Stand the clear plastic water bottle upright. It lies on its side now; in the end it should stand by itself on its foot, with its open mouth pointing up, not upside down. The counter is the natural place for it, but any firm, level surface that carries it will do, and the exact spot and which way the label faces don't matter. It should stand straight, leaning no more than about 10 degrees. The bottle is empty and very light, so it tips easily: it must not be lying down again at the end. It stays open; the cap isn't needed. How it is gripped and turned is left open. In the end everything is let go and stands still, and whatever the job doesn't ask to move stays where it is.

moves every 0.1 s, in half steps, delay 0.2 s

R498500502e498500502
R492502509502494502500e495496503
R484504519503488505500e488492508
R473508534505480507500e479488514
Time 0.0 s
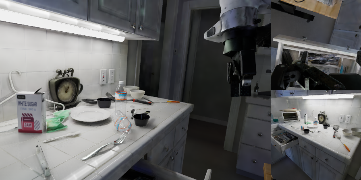C511 R570524361505597475472477407085e681445344

R462512550508474512500e469482523
R449514566512466514500e458478529
R439516576514458515500e448474537
R431518585516452515500e437470541
R422520591517446515500e428470548
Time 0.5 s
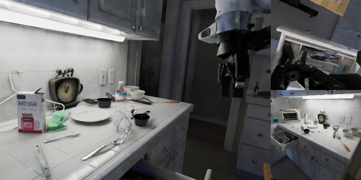C511 R565527368501598480488480403085e677443347

R417524598520440514500e420470548
R411528606524434515500e411472551
R408532611526428513500e405474552
R405536617529424509500e401478551
R405538619531420508500e395482550
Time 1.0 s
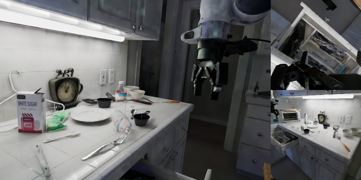C511 R553532386496600492525493403085e666439353

R404542623531418506500e392486547
R404544623534414502500e390490545
R404546621536412501500e388496542
R407546619537412497500e389502540
R408546613538412495500e390506536
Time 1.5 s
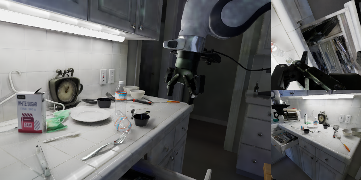C511 R537541409491599511572514432085e648436361

R411544608538412491500e392510533
R416542602539412489500e395514527
R419540595539414487500e400518524
R422538589537416485500e405520521
R429536585535420484500e409522518
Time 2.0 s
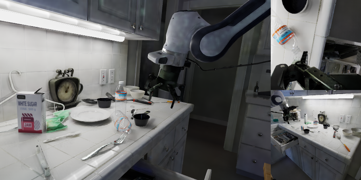C511 R526549425487596525596519477085e634437366

R435534577534426484500e416524517
R441530568532432483500e424524512
R445526557529438485500e431524510
R448520547527446487500e440522507
R456516539522454490500e450520505
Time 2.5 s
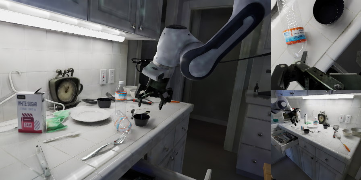C511 R517557436483592536597509524085e621440369

R462510532520464491500e461516503
R469504525513474494500e471512501
R476498518511484498500e480508500
R479494514506490499500
R484492511506492501500
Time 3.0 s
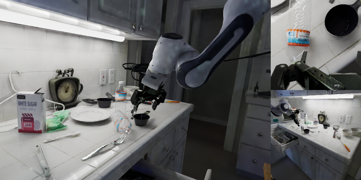C511 R513561440481589541590500543085e615443369

R484490509504494503500
R486492510504496503500
R488494508
R493496507
R495500503
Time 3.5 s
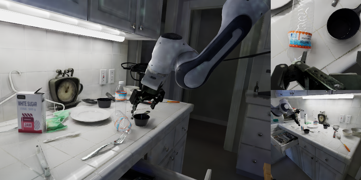C511 R512560441479589542589500546085e614443369

hold
hold
hold
hold
hold
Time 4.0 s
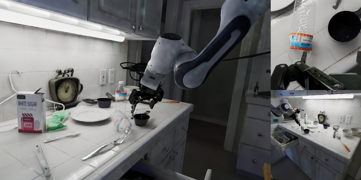C511 R511559442479588542589499546085e612444369

R473502491
R444508482500504500500
R431510477500506500500
R420532481498510500500
R421552489496516497500
R431556499496516497500
R444568514497516495500
R457572523496516497500
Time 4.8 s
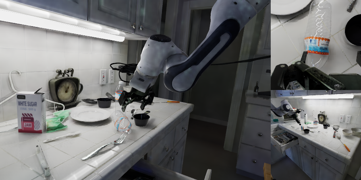C511 R498563439478587543589500545085e603449368

R469568527496516497500
R480550521496514499500
R484542521496512499500
R487534518494510501500
R489532516493508503500
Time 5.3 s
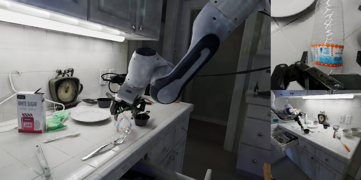C511 R493574443482587545591497542085e593457369

R489530514493506503500
R490524508493506503500
R491524506493506503500
R489522504493504503500
R489522504493504503500
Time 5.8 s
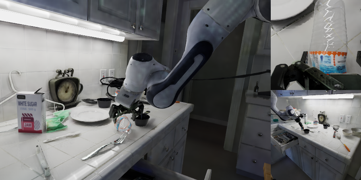C511 R492578446483587546592497540085e589460371

R491524506493504503500
R491522506493504503500
R493518503493504503500
R494514499493504503500
R494510497493504503500
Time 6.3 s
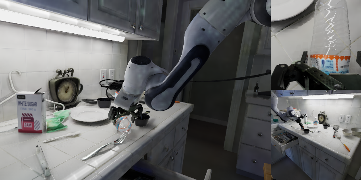C511 R491580448483587546592497540085e588462371

R494508497493504505500
R495506495493504505500
R497506495493504503500
R498506498493504503500
R500504500
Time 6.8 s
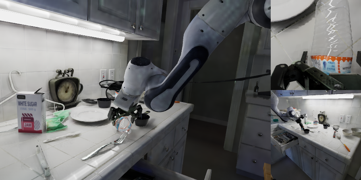C511 R490581447482588545592498539085e587462372

hold
hold
hold
hold
hold
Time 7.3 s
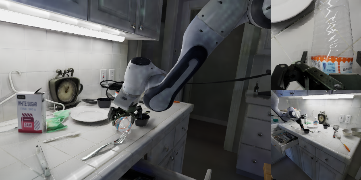C511 R490581448482588544592500538085e587463373

hold
hold
hold
R500500500500500498460
R500500500500500498460
R500500500500500500460
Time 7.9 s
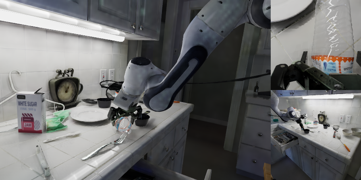C511 R490581447482588544592500539083e587463373

R502500498500500500460
R502500498500500498460
R502500498500500498460
R502502498500500498460
hold
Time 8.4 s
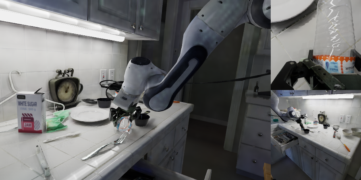C511 R490581447482588544592500539066e587463373

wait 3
R503478496491508502490
R503454496483514505490
R501440494470520509490
R503430494461524513490
R505426495457528514490
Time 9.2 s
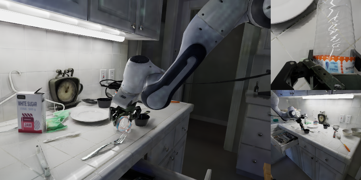C511 R489580446483591539594503534066e589462374

R507428495454530516490
R506436491454530516490
R503444486454530516490
R503450486456528516490
R501454486456530516490
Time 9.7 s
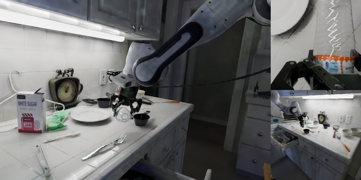C511 R489570445480597515598518512066e595458381

R500456488456530516490
R502456488456530516490
R502456490456530516490
R502456490457530514490
R502458490457530514490
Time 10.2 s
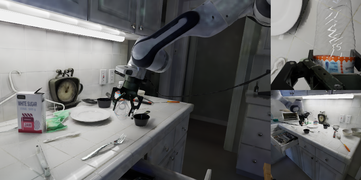C511 R488564441470595490595528483066e599457386

R501458492457530514490
R503462492457532514490
R503464492457532514490
R505470495455532514490
R505474495455532514490
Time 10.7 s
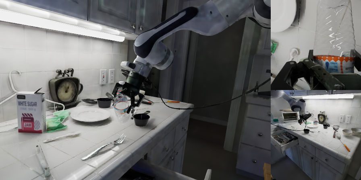C511 R487560438458585470586528458066e602457390

R507482497455534514490
R507494497455534512490
R509504496455534510490
R509510496455534510490
R511514498455534510490
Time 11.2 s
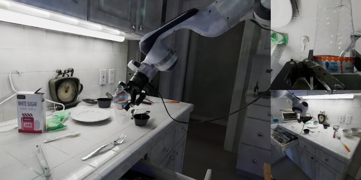C511 R486556436444571457575522437066e605458394

R512516500455532510490
R514518503457532510490
R514520503457530510490
R513518505468522506490
R516514503481514503490
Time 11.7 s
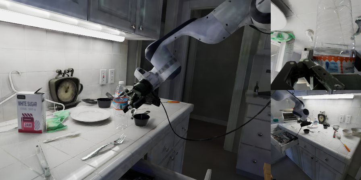C511 R485558435429552452559506419066e606460399

R513508505492508501490
R512502502
R514502503
R516502503
R515504505
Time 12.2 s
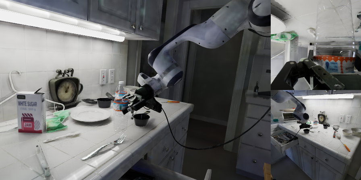C511 R485560435426546452555500416066e607461401

R514502503
R510500500
R506498499
R502496498
R500496498
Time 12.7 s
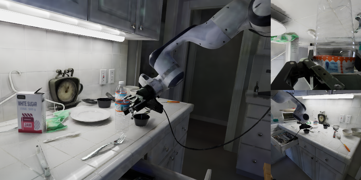C511 R487561436425546452554500416066e607461401

hold
hold
R500504502
R500506502
R498504502
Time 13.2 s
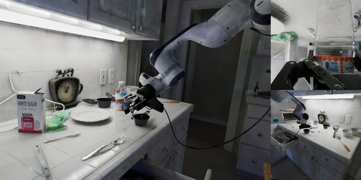C511 R487560435425546452554500416066e608460401

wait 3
R498506500
R498512500
R498512502500500498519
R498510502500500498519
R498508502500498500519
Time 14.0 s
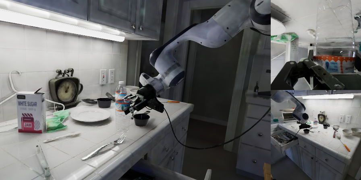C511 R487560435425547453553500416066e608460401

R498508502500498500513
R498508502
R498508502
R498508502
R498508502
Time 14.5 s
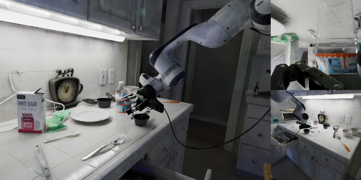C511 R487560435425547453553500415085e608460401

R498506502
R498504502
R497502504
R497498504
R519484516
R544470526
